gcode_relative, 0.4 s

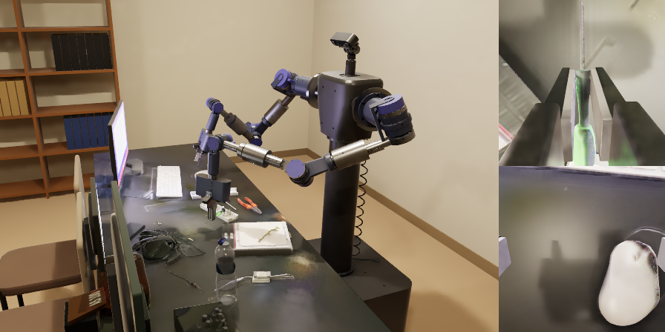R 529 -477 111, 37 -3 -93, -8 -100 0, 90. L 611 87 70, 8 6 -100, 62 -79 0, 9. Camera 1028 1676 890, -32 -88 -34, -94 34 0

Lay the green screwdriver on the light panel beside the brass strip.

T2 G91 G1 X-5.3 Y3.3 Z7.1 A0.0 B0.1 C-1.0 S0.0
